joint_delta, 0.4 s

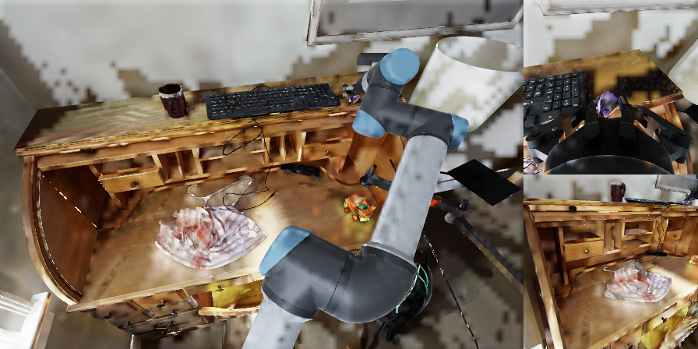R joints -223 -36 17 -116 -70 -20, 843 -485 625, 72 -19 -67, -26 -97 0, 36. Camera 177 -14 1054, 66 -14 -74, -22 -98 -1

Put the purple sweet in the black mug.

R495483505515505494464
